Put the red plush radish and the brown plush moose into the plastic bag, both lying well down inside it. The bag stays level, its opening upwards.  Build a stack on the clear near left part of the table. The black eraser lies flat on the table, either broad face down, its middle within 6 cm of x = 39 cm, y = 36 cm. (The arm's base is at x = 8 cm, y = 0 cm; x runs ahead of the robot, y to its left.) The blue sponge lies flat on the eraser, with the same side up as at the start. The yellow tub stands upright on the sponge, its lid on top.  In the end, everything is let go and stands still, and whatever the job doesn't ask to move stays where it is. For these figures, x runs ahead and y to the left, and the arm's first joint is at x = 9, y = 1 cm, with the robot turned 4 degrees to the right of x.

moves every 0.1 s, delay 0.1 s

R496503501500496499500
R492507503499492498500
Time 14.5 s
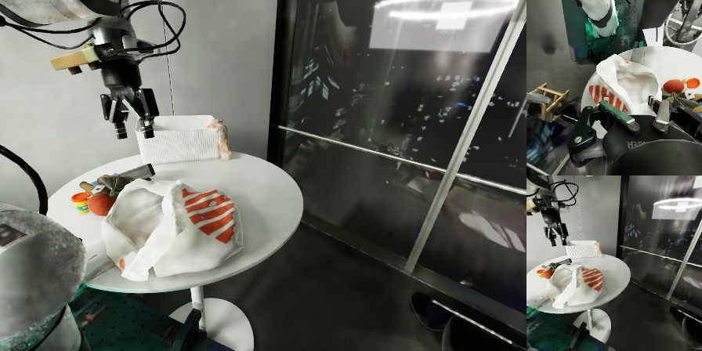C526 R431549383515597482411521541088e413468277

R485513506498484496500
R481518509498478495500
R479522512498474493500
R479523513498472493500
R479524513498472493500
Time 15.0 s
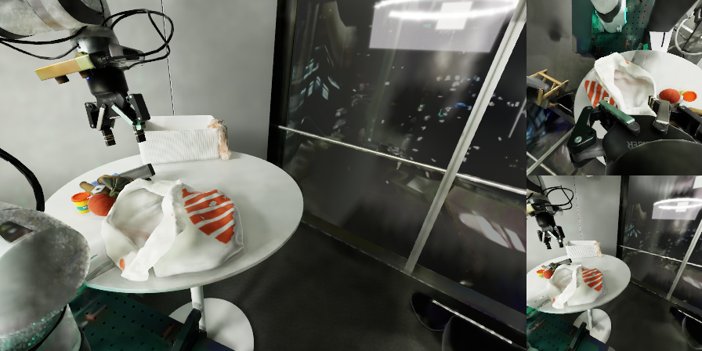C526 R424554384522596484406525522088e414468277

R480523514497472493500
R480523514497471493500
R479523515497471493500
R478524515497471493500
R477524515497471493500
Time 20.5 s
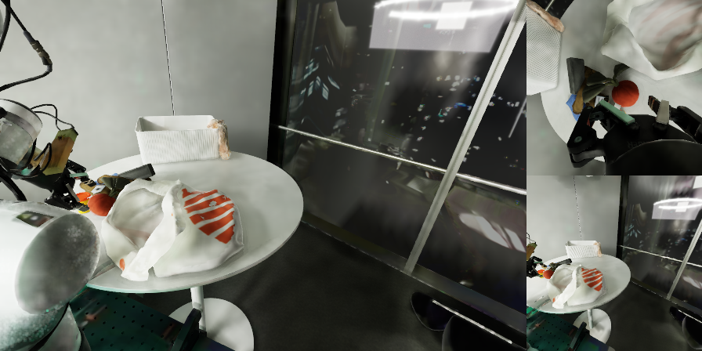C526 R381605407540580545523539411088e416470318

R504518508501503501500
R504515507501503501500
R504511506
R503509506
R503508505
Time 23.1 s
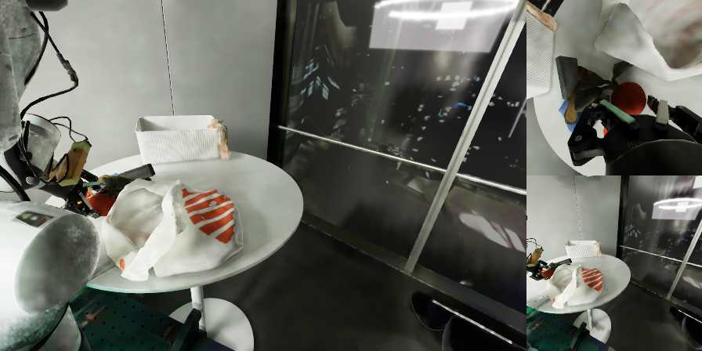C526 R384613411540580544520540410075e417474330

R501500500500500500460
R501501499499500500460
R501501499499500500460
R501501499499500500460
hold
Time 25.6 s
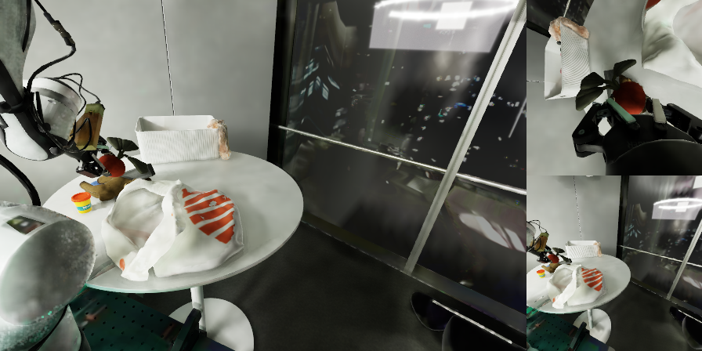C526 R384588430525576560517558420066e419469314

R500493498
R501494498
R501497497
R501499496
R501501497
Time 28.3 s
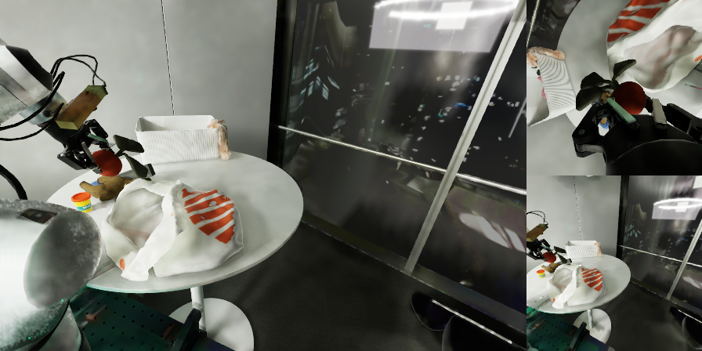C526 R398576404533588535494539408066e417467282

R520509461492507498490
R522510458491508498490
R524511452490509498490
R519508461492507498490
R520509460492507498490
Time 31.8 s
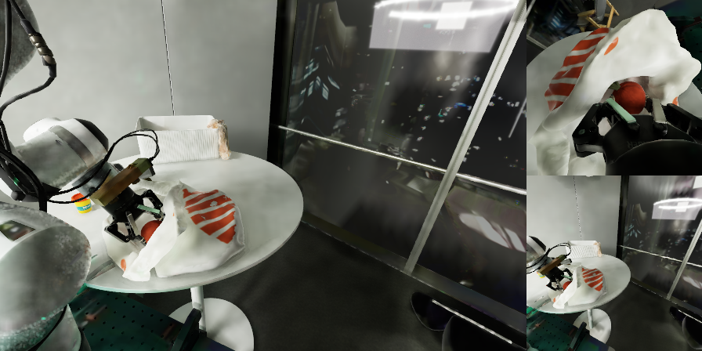C526 R439611376560580501459532415066e419466304

R502501501
R501500502
R500500503
R499500503
R499500502
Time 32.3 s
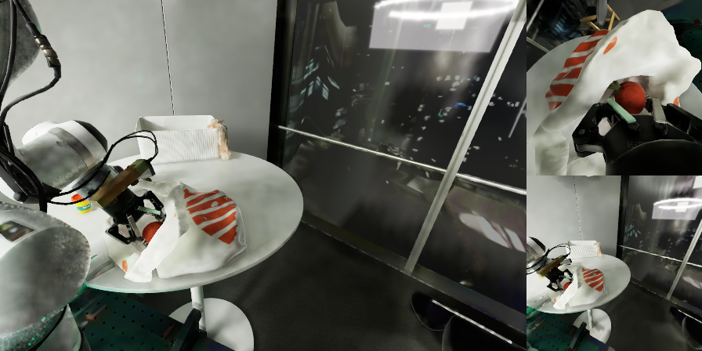C526 R440612376562578501459533415066e419467305

hold
hold
hold
R500499500500499500517
R500499500500499500517
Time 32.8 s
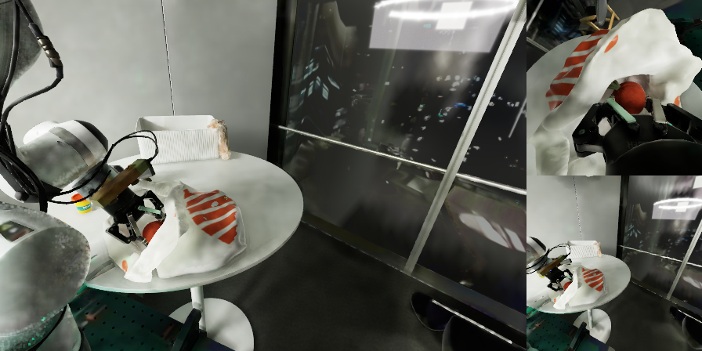C526 R439612377562578501459533415066e419467306

R500499500500499500517
R500500500500500500511
R500500499
hold
hold
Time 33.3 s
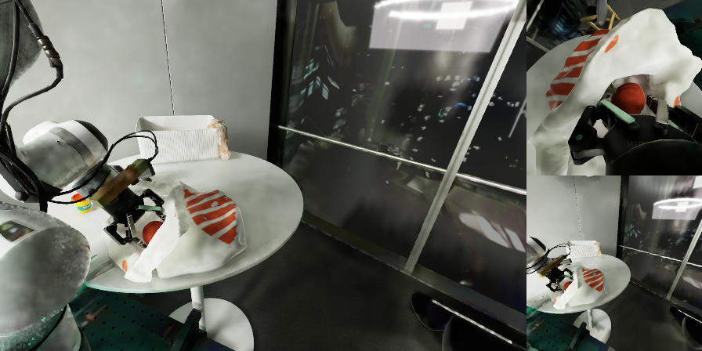C526 R439612377562578501459533415083e419467305

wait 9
R492489499
R484479499
R472463500
R465450502
R461445517498495503500
R461445529496492507500
R468458539494491510500
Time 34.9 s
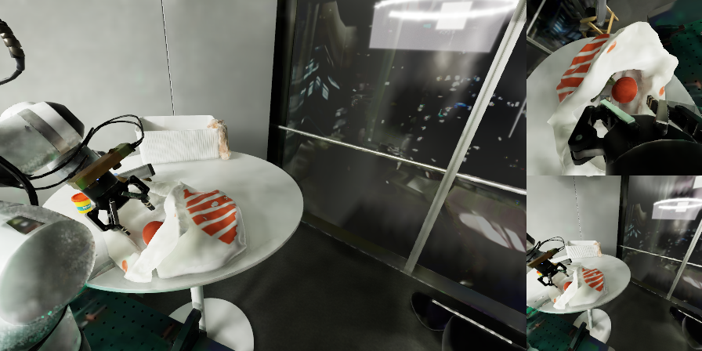C526 R429601378561579501459532414083e416466296

R474471544492492512500
R478483545491492513500
R483492534492495510500
R481499535491495510500
R479503538490494511500
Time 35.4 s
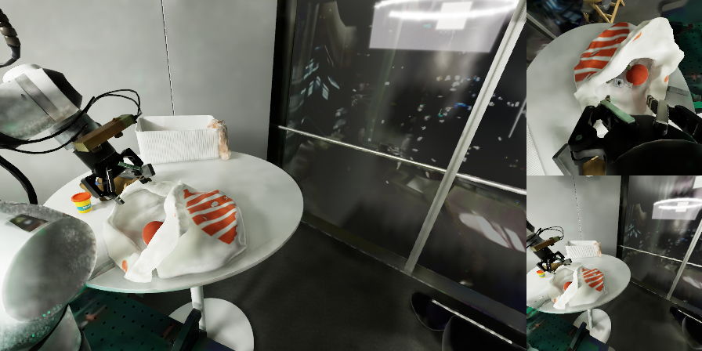C526 R421590392552585503466524409083e417466296

R477504545490493512500
R481504538491495511500
R482505540491494511500
R480505542491494511500
R477503547490493512500
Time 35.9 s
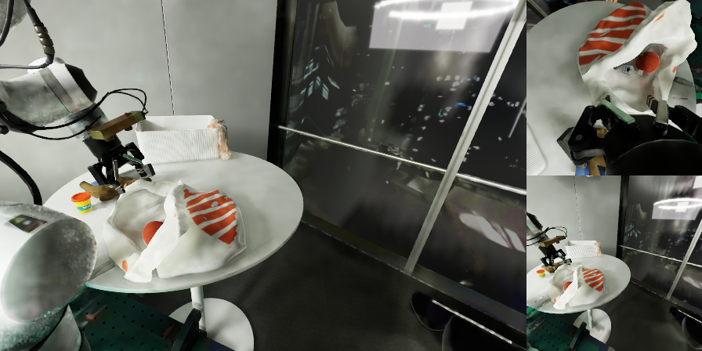C526 R415590405543590500471514405083e419467308

R481502539492494510500
R480503541491494511500
R480503543491493511500
R477503547491492513500
R481502540492494511500
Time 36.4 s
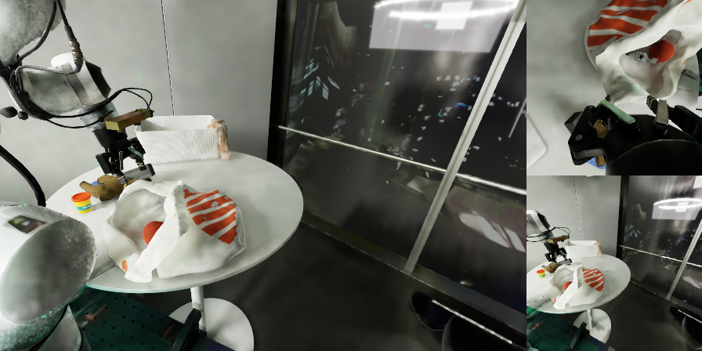C526 R409591418533594497477504403083e422470321

R481503541492494511500
R479503544492493511500
R476502548491492513500
R480502540492493511500
R478502542492493511500
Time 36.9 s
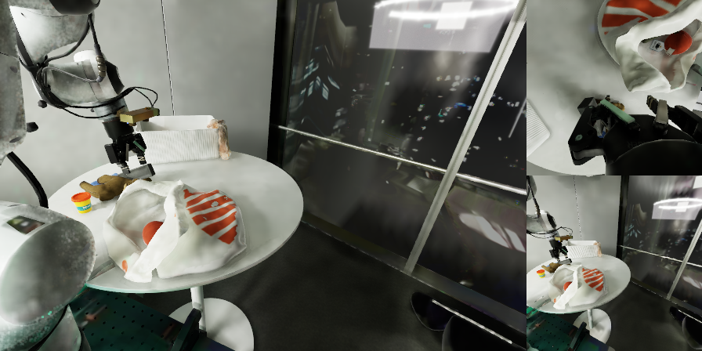C526 R403591431523597492485495401083e425476334

R476502544492492512500
R473501548492492513500
R476501541493493511500
R476502539493493511500
R477502535494493510500
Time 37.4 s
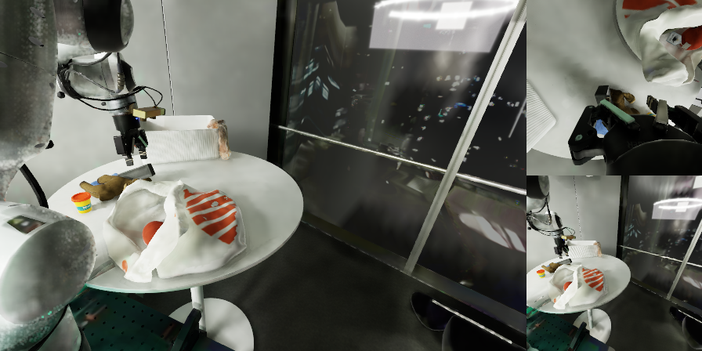C526 R399592445514598486493487401083e427485347

R477501532494494510500
R479500529495495509500
R481500526495495508500
R483499522496495507500
R485499517497496506500
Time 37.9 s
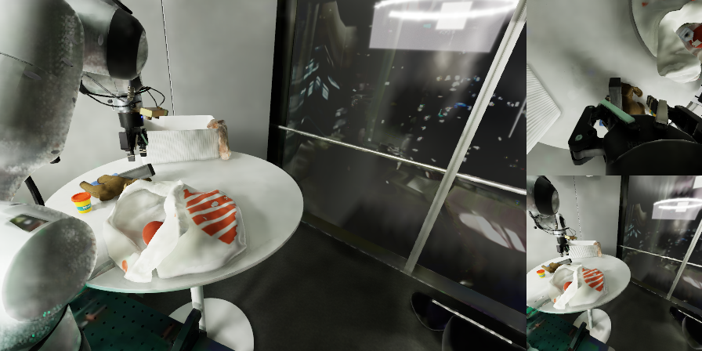C526 R395592453508598482499482402083e427494356

R486499514498497506500
R486498513498497506500
R486497513498496506500
R486497514497496506500
R486498513498496505500
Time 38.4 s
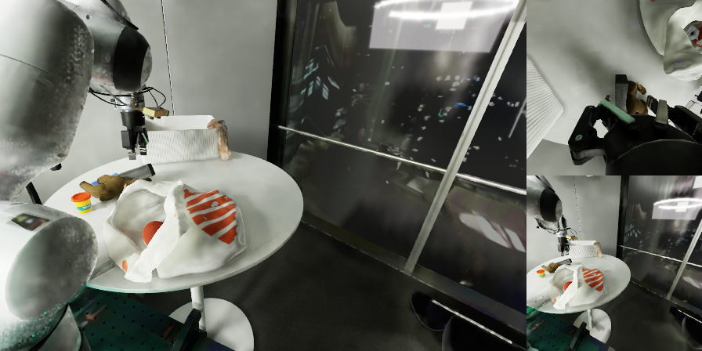C526 R393593457506598480501480402083e427499359

R487499511498497505500
R489499508499497504500
R490498506499497504500
R491497504499498504500
R491497503499498503500
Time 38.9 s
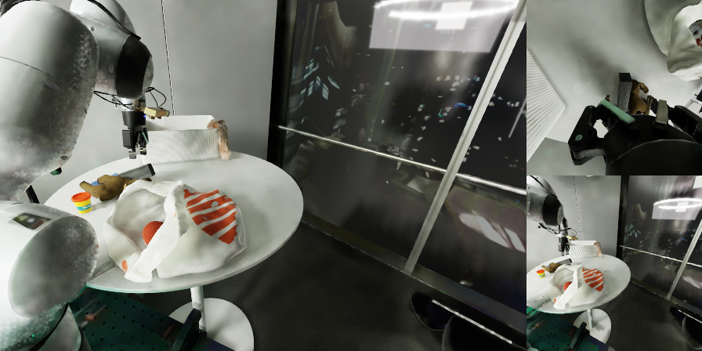C526 R392593459504598479503479402083e426502362

R492498503499498503500
R495499503
R498500502
hold
hold
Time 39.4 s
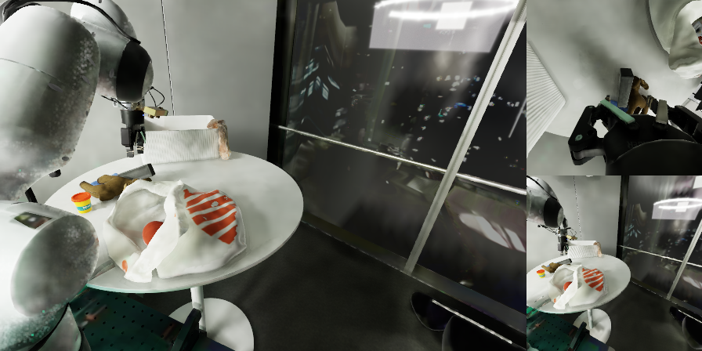C526 R389592460501598479505479402083e425503363

hold
hold
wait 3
R500510497500502499473
R499519495500504499473
R499520495500504499476
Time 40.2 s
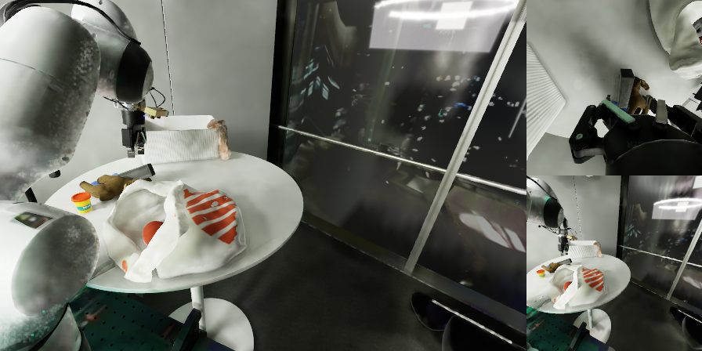C526 R390593460502598478505478403075e425504363

R499524495501504500486
R498525496502504500495
R498524496502504500500
R498522496502504500500
R499519497502503500500
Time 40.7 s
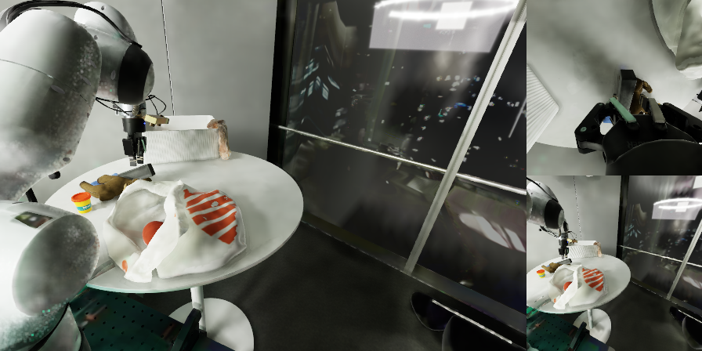C526 R390600458502597477504476403056e425505363

R499515498503503500500
R499514498503503500500
R499514498503503500500
R500514497502503500500
R500513498502503500500
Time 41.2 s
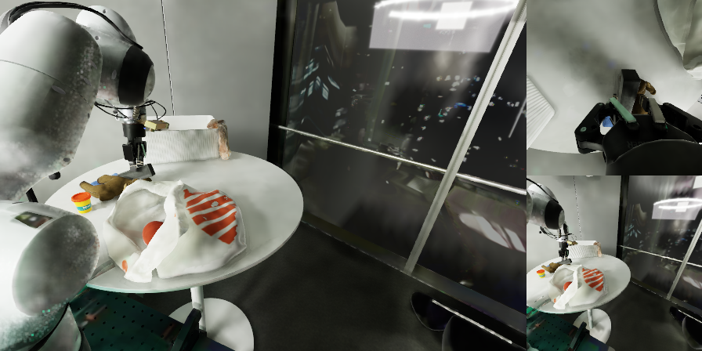C526 R390604457502597477503477403056e425505364

R500510499502503500500
R500508500503503500500
R500506500503503500500
R500506500503503500500
R500505499502502500500
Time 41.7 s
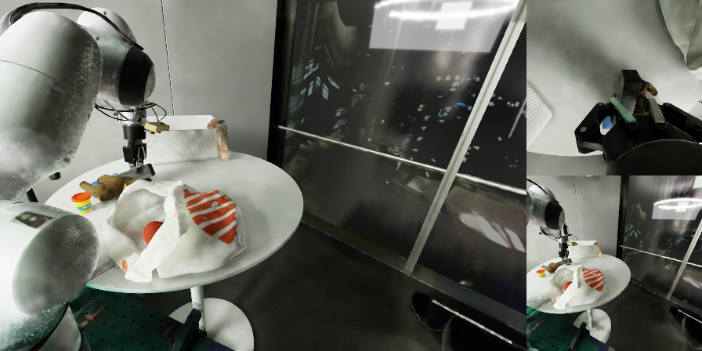C526 R390606457501597477503477403056e426505364

R501504498
R501501498
R500498498
R500496498
R501496499
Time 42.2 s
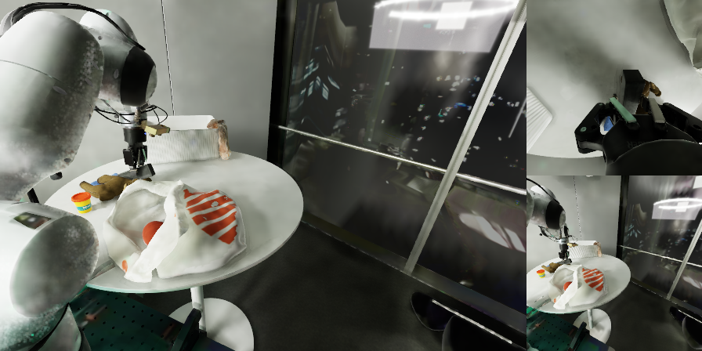C526 R389608457500598478501478402056e426505364

R502497499
R502499500
hold
hold
hold
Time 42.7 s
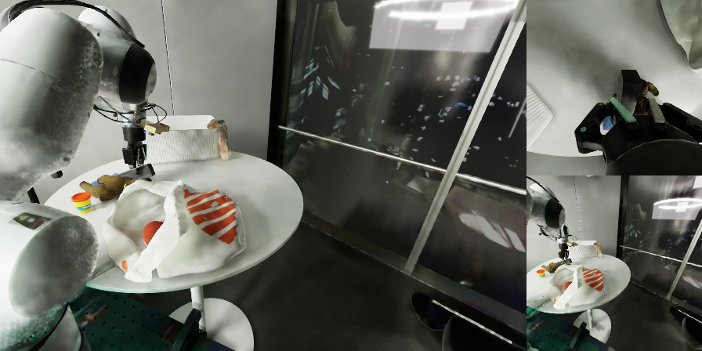C526 R390607457501598478501478402056e427504363

hold
hold
R499501501500501500460
R499501501500501500460
R499501501500500500460
R499501501500500500460
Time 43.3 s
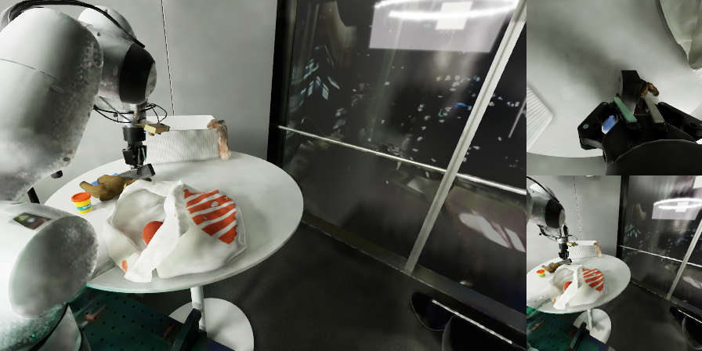C526 R390607457501598478501478402039e427504363

R499501501500500500467
R499501501500500500472
R499501501500500500472
R499501501500500500472
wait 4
R499487503
R499473505
R500454505
